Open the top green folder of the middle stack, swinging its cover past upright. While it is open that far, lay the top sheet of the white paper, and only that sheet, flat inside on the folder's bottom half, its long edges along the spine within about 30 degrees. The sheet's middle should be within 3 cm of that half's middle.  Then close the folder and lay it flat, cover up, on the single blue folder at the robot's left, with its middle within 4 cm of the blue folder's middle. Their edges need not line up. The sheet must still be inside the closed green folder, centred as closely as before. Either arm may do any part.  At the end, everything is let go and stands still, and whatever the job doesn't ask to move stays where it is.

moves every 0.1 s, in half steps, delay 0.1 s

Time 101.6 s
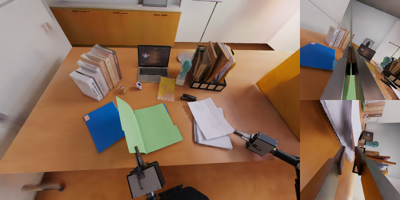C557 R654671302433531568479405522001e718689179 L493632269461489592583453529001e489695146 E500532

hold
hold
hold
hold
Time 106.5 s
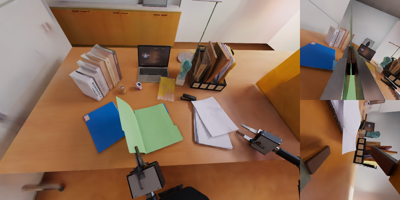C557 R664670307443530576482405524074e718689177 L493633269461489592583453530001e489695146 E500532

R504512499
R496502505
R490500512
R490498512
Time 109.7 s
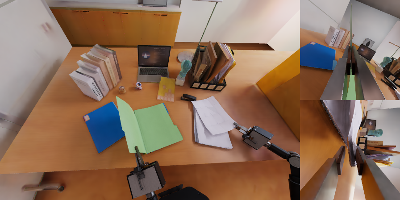C557 R659672315445531578482405525017e713692185 L493633269461489592583453529001e489695146 E500532

hold
hold
R500500500500500500491
R500500500500500500491
hold
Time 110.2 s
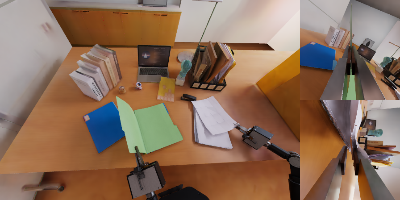C557 R659672315445531578482405525010e713692185 L493633269461489592583453529001e489695146 E500532

hold
hold
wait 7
R501488498501500502500
R499476496505500504500
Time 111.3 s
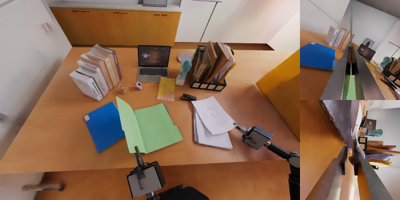C557 R659672315445530578483405525009e713692185 L493633269461489592583453529001e489695146 E500532

R499470496507500504500
R499472498505500504500
R499474498505500504500
R499472498505500504500
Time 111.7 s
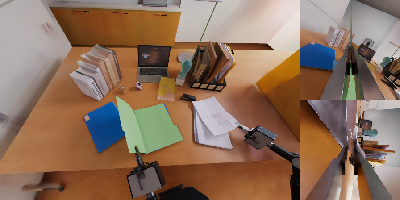C557 R659665314444525579486403520009e713692184 L493633269461489592583453529001e489695146 E500532

R499472498505500504500
R497472497507500506500
R497472497507500506500
R499474498
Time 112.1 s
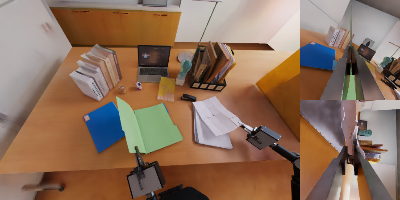C557 R658659313443519580489402516009e712692184 L493633269461489592583453529001e489695146 E500532

R496474501505500504500
R493472502507498504500
R491474502505498504500
R491472502505498504500
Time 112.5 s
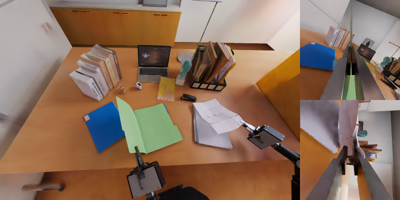C557 R657654313442515580492401512009e712692186 L493633269461489592583453529001e489695146 E500532

R491472502505498504500e508500515
R491472502505498504500
R491472502503498503500
R493478502503498503500
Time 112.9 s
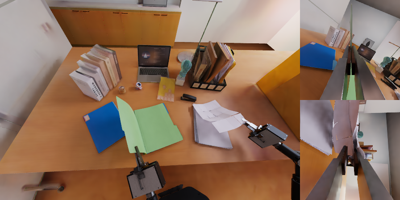C557 R655648314440510579494401509009e712692188 L493633269461489592583453529001e489695146 E500532

R495478503503498503500
R493476504503498503500
R491472503505498504500
R489472503505498506500
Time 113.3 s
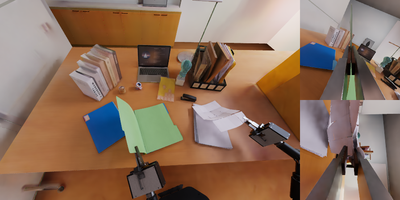C557 R653643314439507579496400506009e712692192 L493633269461489592583453529001e489695146 E500532

R489472503505498504500
R491472503505498504500
R491472503505498504500
R491476502505498504500
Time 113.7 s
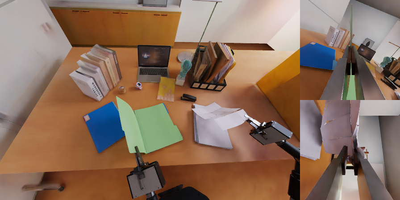C557 R651637315437502578499400502009e710693195 L493633269461489592583453529001e489695146 E500532

R489476501505496506500
R487476502505496504500
R486476504505498504500
R486474504505498504500
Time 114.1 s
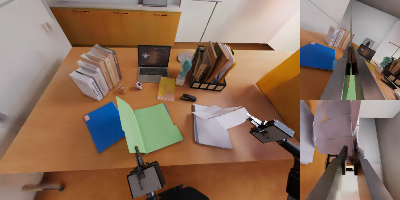C557 R649632316436497577502400498009e709693198 L493633269461489592583453529001e489695146 E500532

R486474504505498504500
R488474505505498506500
R487474502505498506500
R489478503e502498515
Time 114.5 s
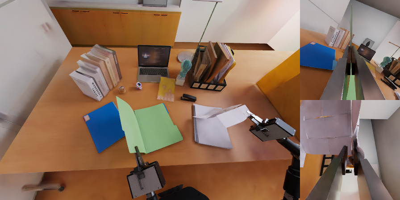C557 R646627316435492575506400494009e707693202 L493633269461489592583453529001e489695146 E500532

R484482504503498503500e499498516
R480484504
R478484504504498501500
R476482503
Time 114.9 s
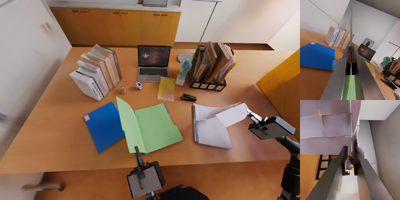C557 R642623317434489574507401492009e705693205 L493633269461489592583453529001e489695146 E500532

R476482503501498502500
R478480504503498503500
R478482504503498503500
R480486503
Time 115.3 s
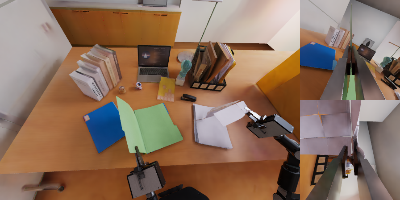C557 R637620318433487573509401490009e701693209 L493633269461489592583453529001e489695146 E500532

R478492504
R474494505
R474494505
R474494505
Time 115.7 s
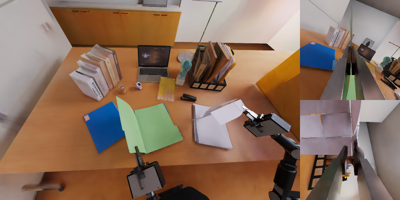C557 R632618319433486573509401490009e696693212 L493633269461489592583453529001e489695146 E500532

R472496504
R472494504
R472494504
R476496503
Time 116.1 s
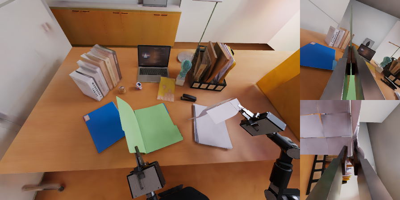C557 R626618320433487573509401490009e691693213 L493633269461489592583453529001e489695146 E500532

R478498504
R474498503
R472498502
R472498504
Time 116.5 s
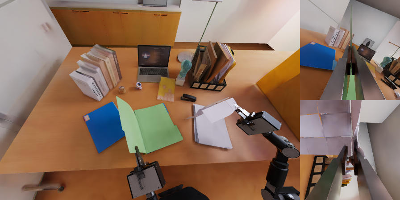C557 R621617321433487573509401490009e686693215 L493633269461489592583453529001e489695146 E500532

R472498504
R472498504
R472498504
R476498503
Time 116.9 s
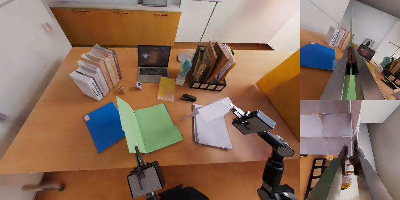C557 R615617322433487573509401490009e681693215 L493633269461489592583453529001e489695146 E500532

R476498503
R474498503
R472498504
R472498504
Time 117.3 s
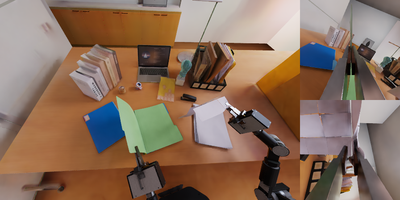C557 R610617322433487573509401490009e677692216 L493633269461489592583453529001e489695146 E500532

R472498504
R472498504
R472498504
R476498503
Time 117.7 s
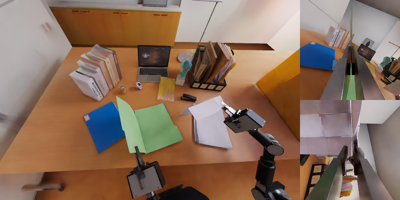C557 R604617323433486573509401490009e671691216 L493633269461489592583453529001e489695146 E500532

R476498503
R474500503
R472498502
R472498504
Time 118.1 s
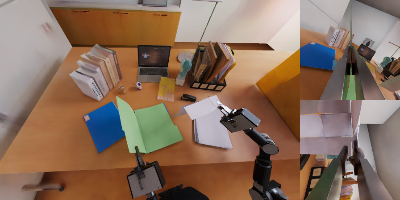C557 R598617324433487573509401490009e667691216 L493633269461489592583453529001e489695146 E500532

R472498504
R472498504
R472498504
R476498503
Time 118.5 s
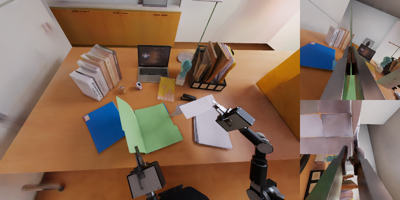C557 R593617325433486573509401490009e663690217 L493633269461489592583453529001e489695146 E500532

R476498503
R474500503
R472500502
R472498504
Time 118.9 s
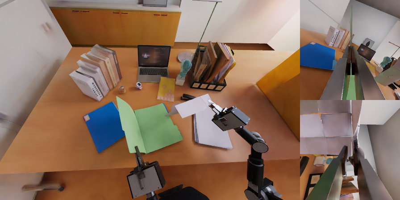C557 R587617326433486573509401490009e659688217 L493633269461489592583453529001e489695146 E500532

R472498504e499496512
R472498504e502498513
R474498505
R476498503
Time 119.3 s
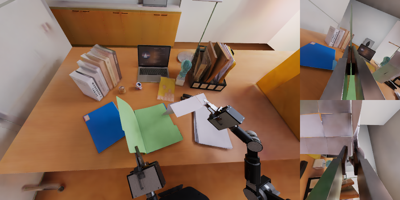C557 R581617327433486573509401490009e657687219 L493633269461489592583453529001e489695146 E500532

R476498503
R474498503e499496510
R472498502e502498513
R472500504
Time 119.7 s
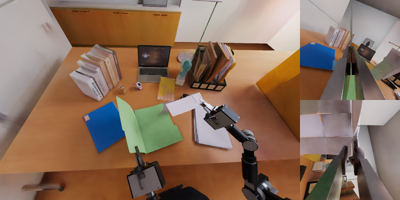C557 R576617328433486573509401490009e655686220 L493633269461489592583453529001e489695146 E500532

R472500504
R472498504
R472498504e498496514
R476498503e505496518
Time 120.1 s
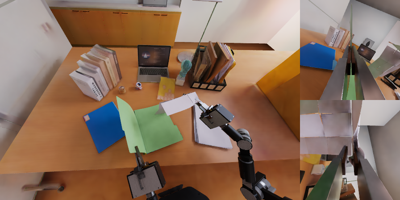C557 R569617328433486573510401490009e652685221 L493633269461489592583453529001e489695146 E500532

R478498504
R474498503
R472498504
R472498504e497494516
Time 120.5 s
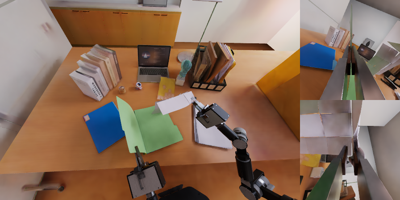C557 R564616329433486573509401490009e651684224 L493633269461489592583453529001e489695146 E500532

R472498502e503494520
R474498505
R474498505
R476498503
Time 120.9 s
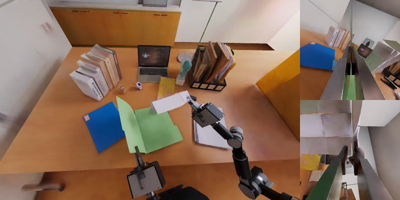C557 R558616330433486573509401490009e650682226 L493633269461489592583453529001e489695146 E500532

R479498502
R479498502e503496518
R480498503e508496521
R484500504
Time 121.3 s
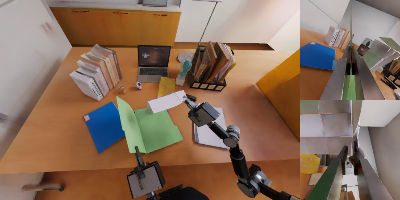C557 R554616331433486573509401490009e648681228 L493633269461489592583453529001e489695146 E500532

R485500502
R487498502
R487498502e504496514
R489498501e508498515
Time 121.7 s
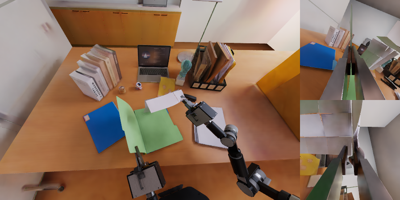C557 R551616331433486573510401491009e647680229 L493633269461489592583453529001e489695146 E500532

R491498502
R491500502
R491500502
R494498500
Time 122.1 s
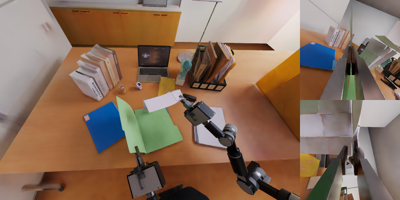C557 R549616332433487573509401490009e648679231 L493633269461489592583453529001e489695146 E500532

R494498500e510498515
R494500500e513498519
R495498503
R496498501
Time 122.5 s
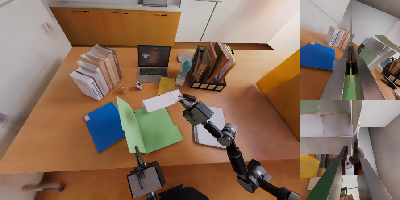C557 R548616332433486573509401490009e648679233 L493633269461489592583453529001e489695146 E500532

R496500501
R496500501
R496498501
R496498501e510498515
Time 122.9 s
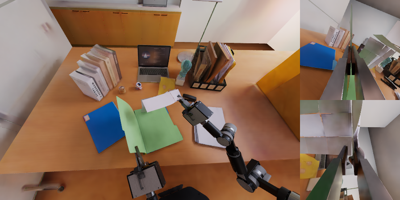C557 R547616332433487573509401490009e648679234 L493633269461489592583453529001e489695146 E500532

R496500501e512498516
R496498501
R496498501
R496498501
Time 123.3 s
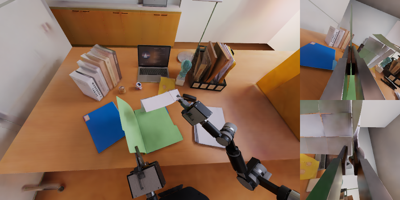C557 R546616332433487573509401490009e649678236 L493633269461489592583453529001e489695146 E500532

R496500501
Re508498509
Re510500509
hold
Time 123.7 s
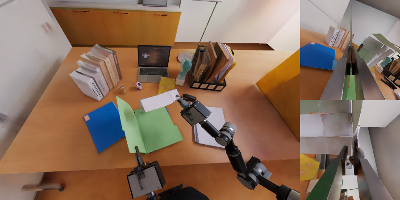C557 R545616332433487573509401490009e649678236 L493633269461489592583453529001e489695146 E500532

hold
hold
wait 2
R498510493
R497520489498504499500
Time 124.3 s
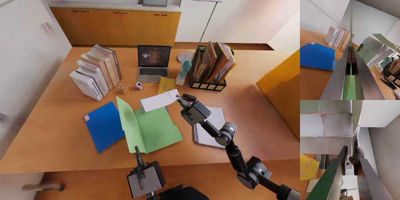C557 R545617332433486573509401490009e649678236 L493633269461489592583453529001e489695146 E500532

R496524486497504497500
R494524486497504497500e497506482
R495524488
R495520488499502498500
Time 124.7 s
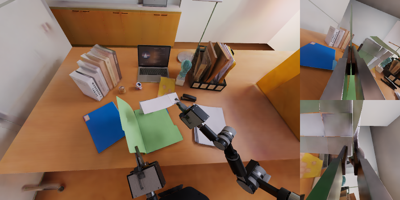C557 R544621329435489575508401492009e648680231 L493633269461489592583453529001e489695146 E500532

R498522485497502497500
R501522484495502496500
R501522484495502496500
R501520482495502496500e511506499
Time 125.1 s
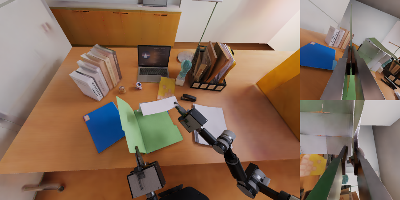C557 R544626326436492577505400494009e647681227 L493633269461489592583453529001e489695146 E500532

R501522482495500496500e517506505
R502516486497500495500
R503518484495500496500
R504518480495500496500
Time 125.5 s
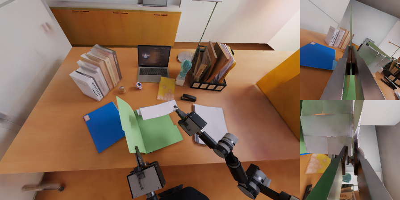C557 R544631322436498577502400499009e649683226 L493633269461489592583453529001e489695146 E500532

R506520481495500494500e516506503
R506520481493500494500e518504509
R505518483495500494500
R505516485497500497500
